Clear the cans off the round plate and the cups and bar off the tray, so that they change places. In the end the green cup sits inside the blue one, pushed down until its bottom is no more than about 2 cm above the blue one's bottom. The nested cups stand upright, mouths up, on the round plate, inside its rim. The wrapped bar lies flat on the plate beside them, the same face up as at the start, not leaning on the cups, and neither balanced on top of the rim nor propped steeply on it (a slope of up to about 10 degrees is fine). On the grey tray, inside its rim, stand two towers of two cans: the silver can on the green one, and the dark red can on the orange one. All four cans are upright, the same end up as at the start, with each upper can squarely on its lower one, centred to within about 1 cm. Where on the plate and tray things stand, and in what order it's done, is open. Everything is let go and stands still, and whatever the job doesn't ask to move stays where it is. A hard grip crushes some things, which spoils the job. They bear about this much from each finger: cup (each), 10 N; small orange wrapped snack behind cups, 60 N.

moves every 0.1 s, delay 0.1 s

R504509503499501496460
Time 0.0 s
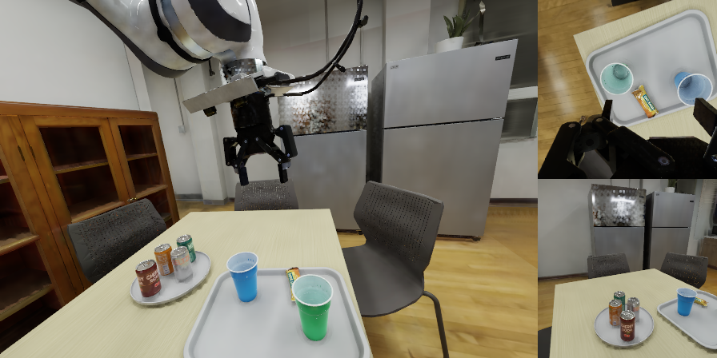C514 R495533345506600493411509545086e428432253

R508519505497502493460
R512532508495504488460
R515541511494505485460
R515544513494505484462
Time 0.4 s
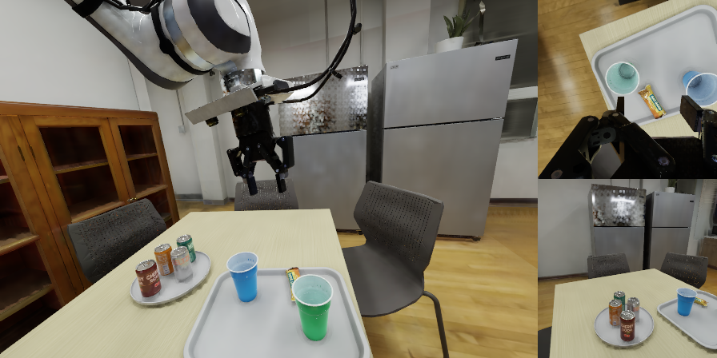C514 R498539346514598489413518547053e430433257

R514546512495504486472
R513546511496503488482
R513547510496503490492
R510534508497502492500
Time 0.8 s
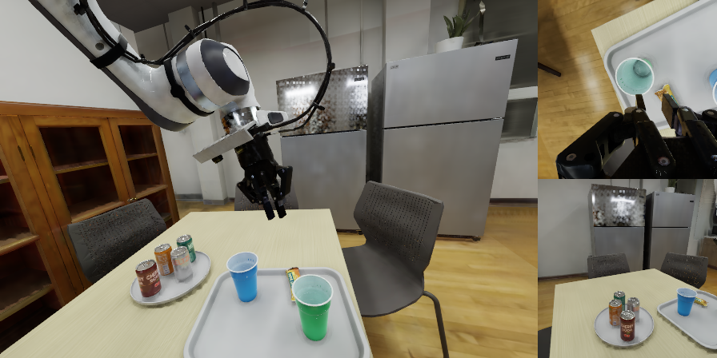C514 R501553348526595483418531548025e433434266

R509535508499502495500
R508536509500501497500
R509541509
R509534507
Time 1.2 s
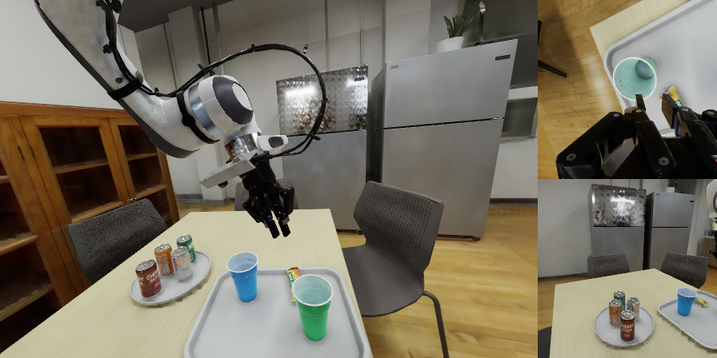C514 R502565350528594481419534548025e437437274

R510536505
R510535505
R510533505
R510530505
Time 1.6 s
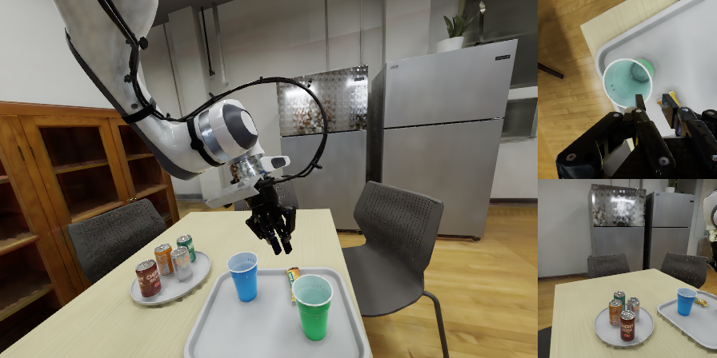C514 R502576350528594481419534548025e440440281

R509524505
R509519505
R509514505
R510511505
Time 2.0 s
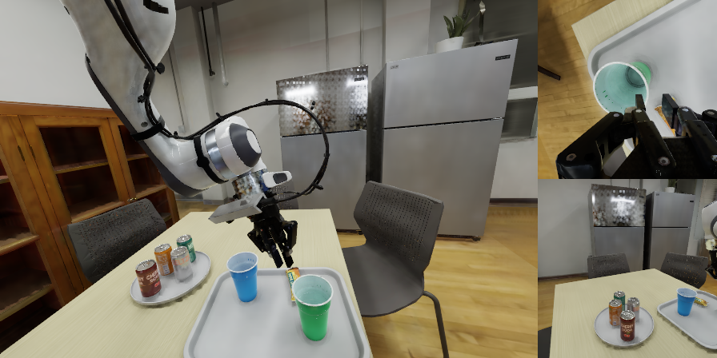C514 R502582350528594481419534548025e442442285

R509510505
R509510505
R509510505
R509510505
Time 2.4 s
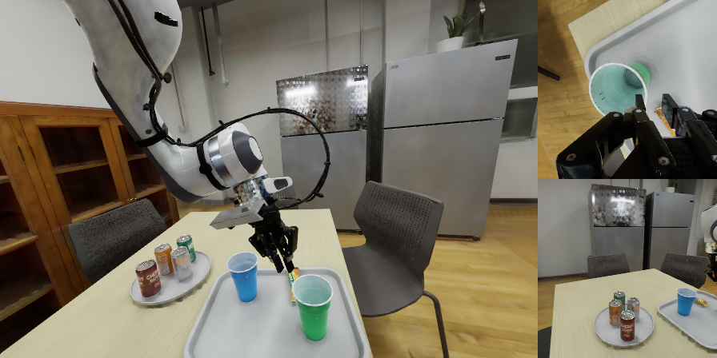C514 R502585350528594481419534548025e443444287

R509507505
R508504505
R508501505
R508500505
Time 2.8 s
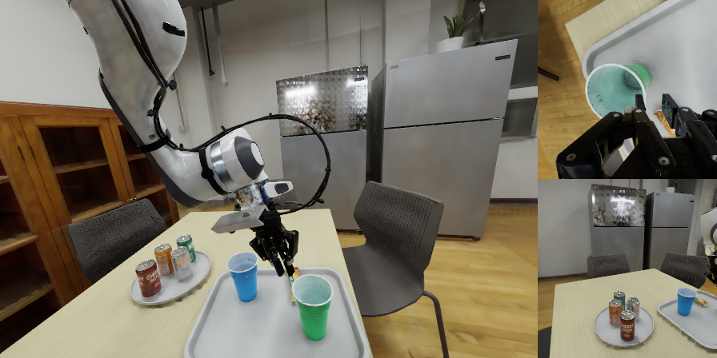C514 R502588350528594481419534548025e444445288

R508499505
R508499504
R507500503
R505501502
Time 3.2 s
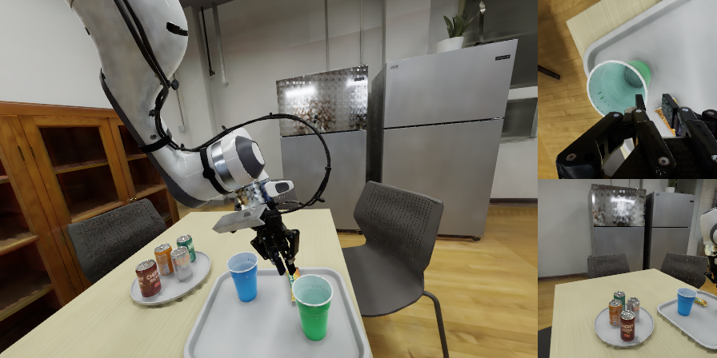C514 R504587351529594481420535549025e444445288

R502501501
hold
hold
hold
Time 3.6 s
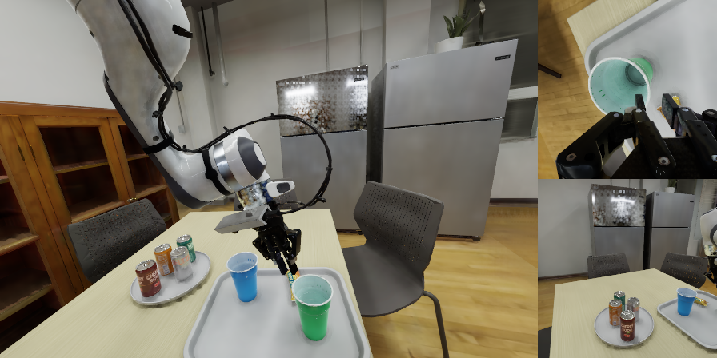C514 R504588351529594481420535549025e445446290

hold
R502507499
R505515499
R508525497
R511533495
R510532496
R509528497
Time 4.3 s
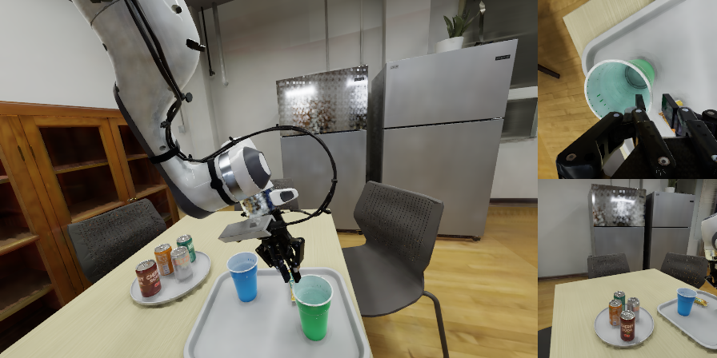C514 R507595350529594482420535549025e447449292

R507519498
R504511499
R503504500
hold
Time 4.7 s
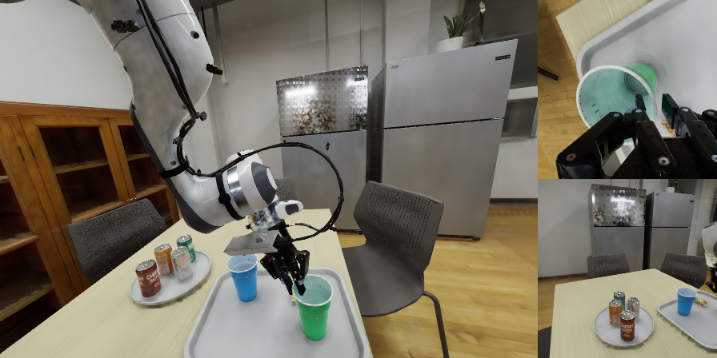C514 R508600349529594481420535549025e449452296

R501499501500500499482
R501499500500500499482
R501499500500500499485
R500500500500500500495
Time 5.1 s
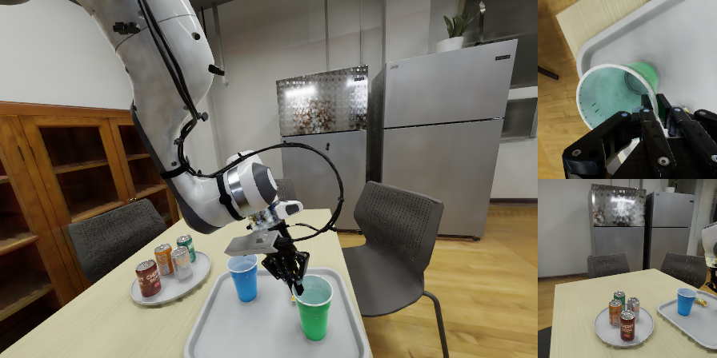C514 R508600349530594481420535549007e449452296

hold
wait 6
R503500498
R506500495
R510499494
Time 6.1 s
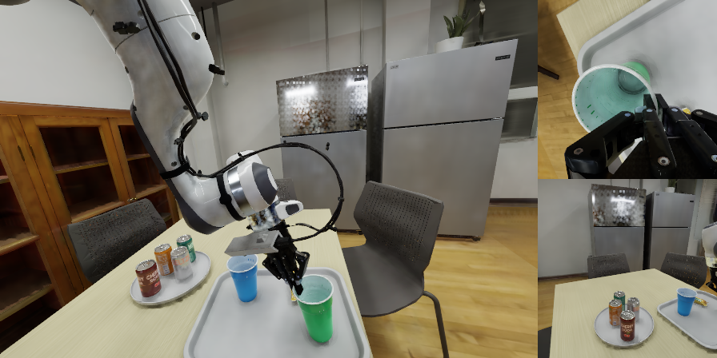C514 R509600349530594481420535549007e449452296

R511498493
R511496493
R511493493
R511488493
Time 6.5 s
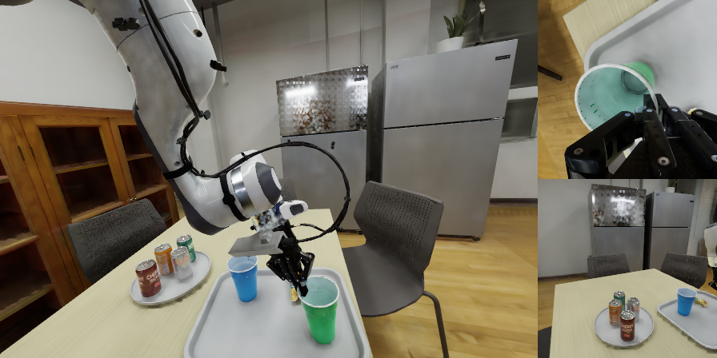C514 R512600347530593481421536550007e449452295

R510484493
R506474495
R503465495
R494449499
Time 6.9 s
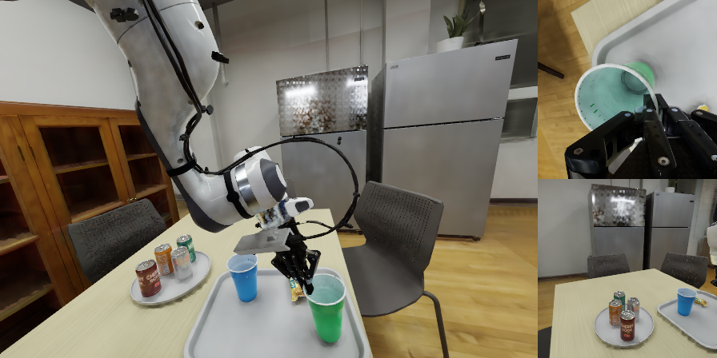C514 R515597347531593482421536549007e449450294

R486436499
R470431506
R456431513499500503500
R448445515498499503500
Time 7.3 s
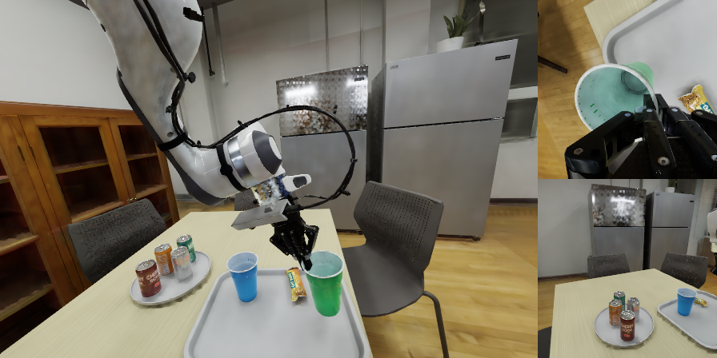C514 R512580352532593483421536550007e444444287

R446459514498499504500
R449470512498500504500
R464482503498501503500
R466485505498502503500
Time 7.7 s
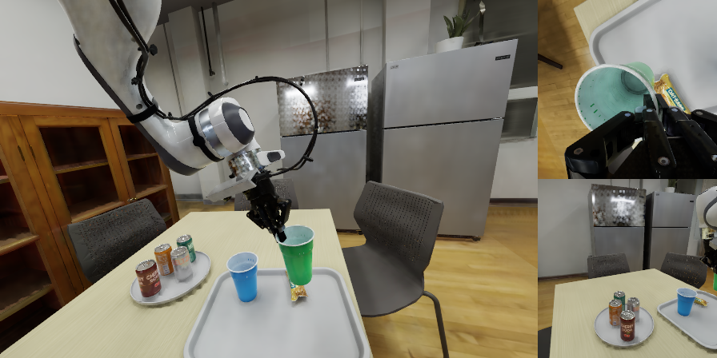C514 R499570360530594485419534549007e438440282

R465486508498502502500
R459484513498502502500
R466485510497502502500
R465485512497502502500
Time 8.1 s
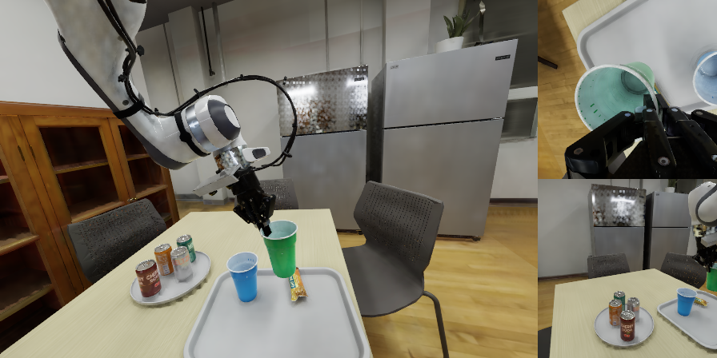C514 R489568365530594485419533548007e436440282

R464485514498502502500
R461485517498502502500
R468487512498502502500
R468489512497502502500
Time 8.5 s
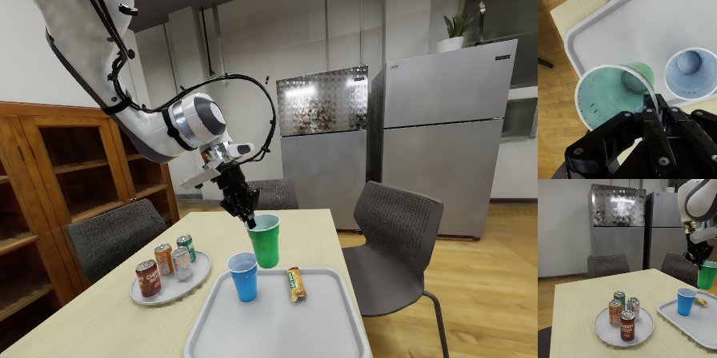C514 R480565371529595486419532548007e434440283

R471492511497503502500
R471493512497503502500
R473495512497503501500
R476496510497502501500
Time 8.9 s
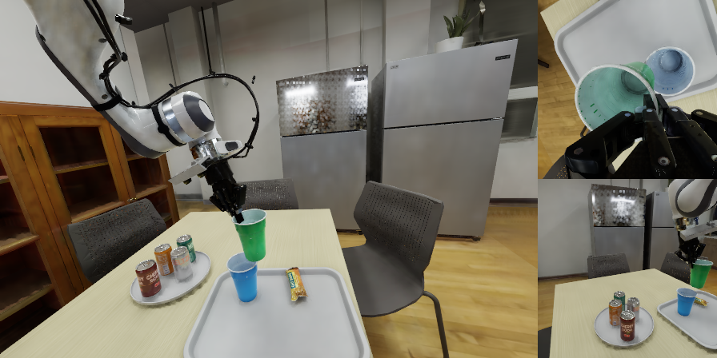C514 R472563376529595486419532549007e432440284

R484498505497502502500
R487500503497502502500
R489501501497502502500
R489502501497502502500
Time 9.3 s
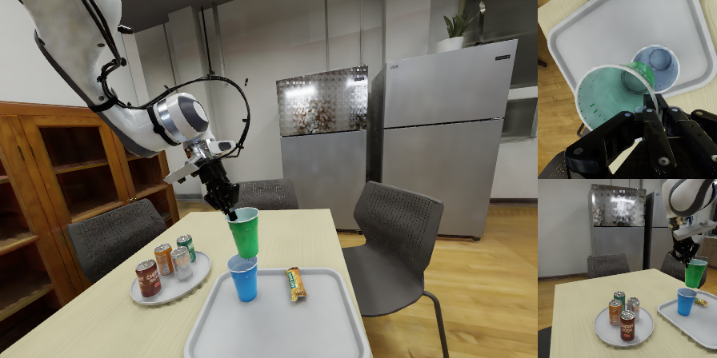C514 R469563378529595486419532549007e431440285

R487502501497502502500
R487502502497502502500
R487502502497503502500
R488501502497503501500
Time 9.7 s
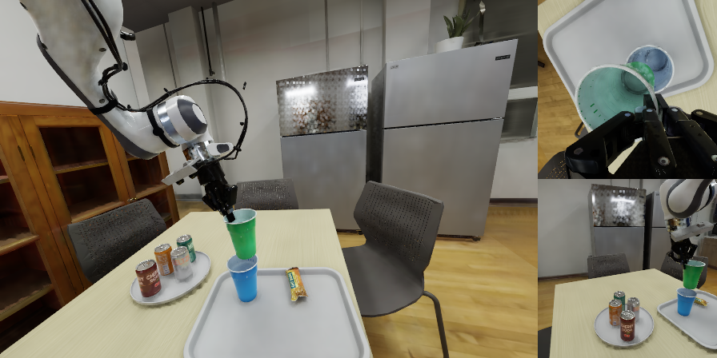C514 R466564380528595486418531549007e431441287

R491500500497502501500
R493499498497502501500
R495498496497502501500
R496497496497502501500
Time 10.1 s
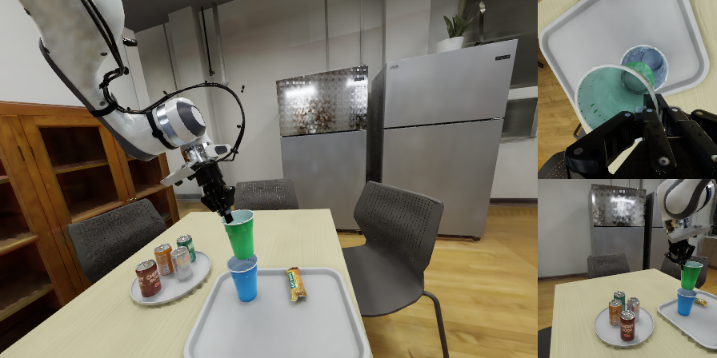C514 R465565381528595486419531549007e431442288

R496497496497502501500
R496497496497502501500
R496497497498502501500
R497498498
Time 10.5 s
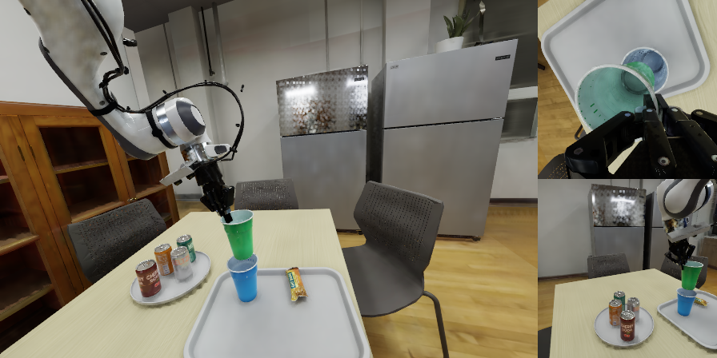C514 R464565380528595484419532549007e431442288

hold
hold
hold
hold
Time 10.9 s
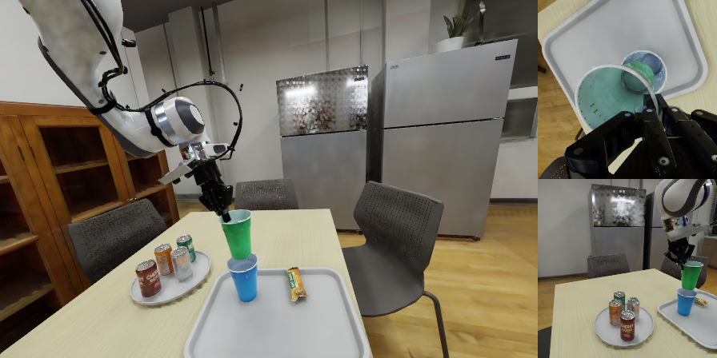C514 R464564380527595483419532550007e431442288

hold
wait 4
R500512502
R501523503501499501500
R501537505
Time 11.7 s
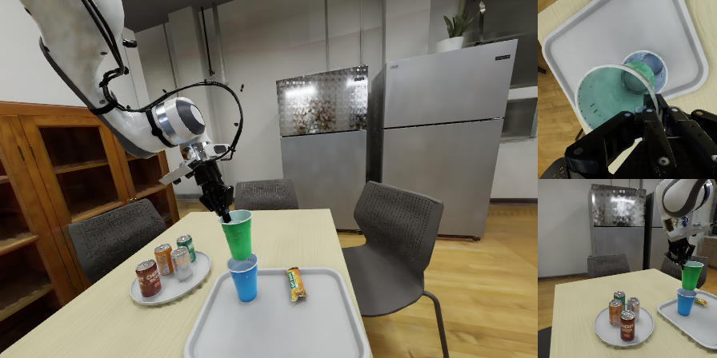C514 R464566379527595482419532550007e431443289

R501546507
R502538506
R503535505
R505529505503499499500
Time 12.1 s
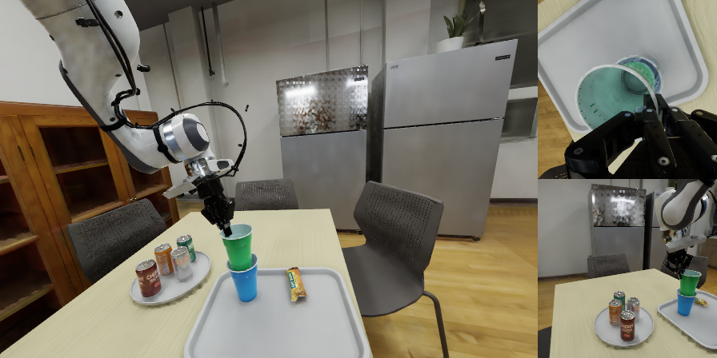C514 R462578379524595482419530550007e433446294

R507524505503499498500
R507522505503499498500
R507519504503499497500
R507516504503498497500
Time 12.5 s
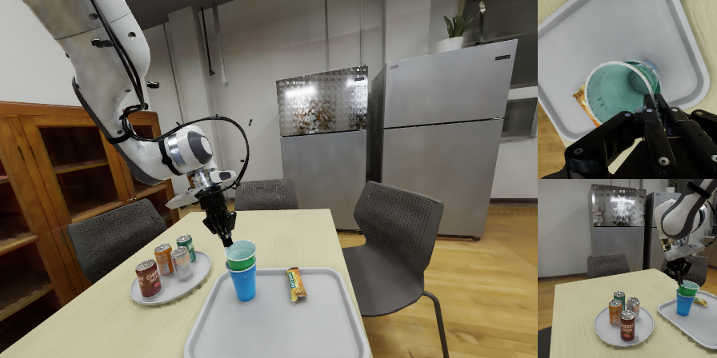C514 R462584379523596482419529551007e434448298

R507511504503498497500
R506509504503498497500
R506509504503498497500
R506510503503498497500
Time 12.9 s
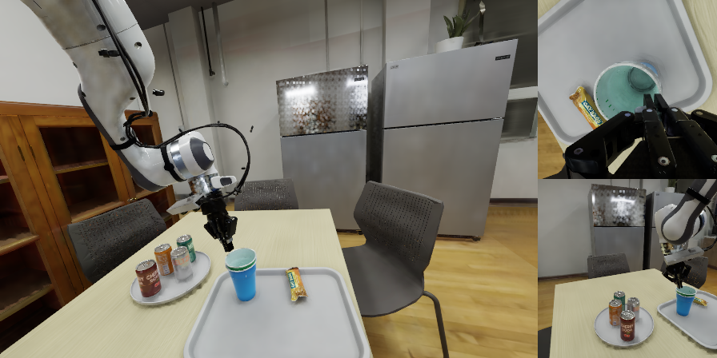C514 R462588379524595482419530551007e434450300

R506511503503498498500
R505510502502498498500
R505507503502498498500
R505504503503498497500
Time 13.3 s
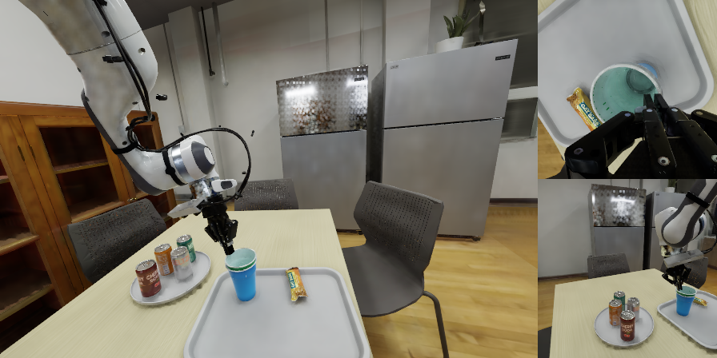C514 R462590379523596482419529551007e435451301

R506503504503498497500
R506503503503498497500
R505503503502498498500
R505503503502498498500
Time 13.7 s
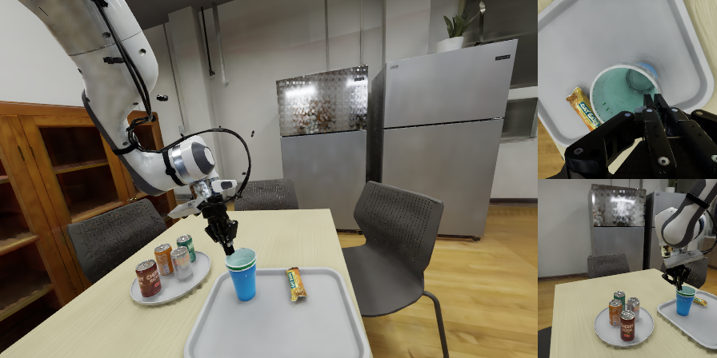C514 R463590380524596483419529551007e435451301

R504503501502498498500
R503503500
R500502498
R498500498
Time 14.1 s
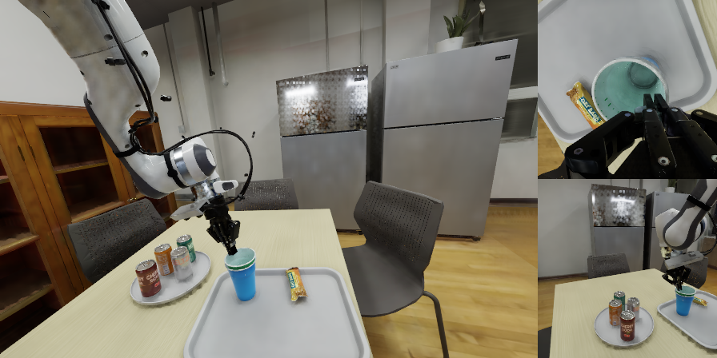C514 R464591381526595484419530550007e435451301

R498497499
R499496499
R500496499
R500496499
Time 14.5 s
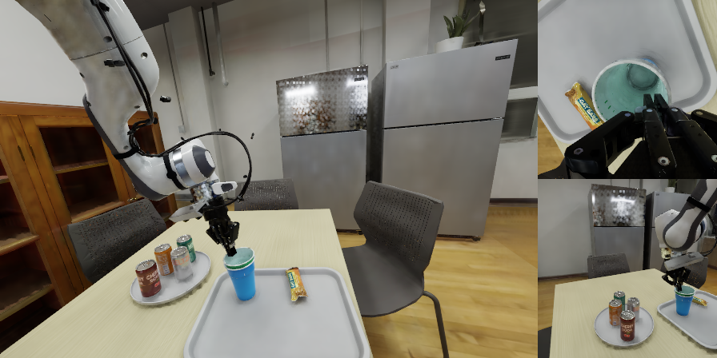C514 R464591381526595485419530550007e434451301

R500496499
R500496499
R500497498
R500498498
R499500498
R500500498
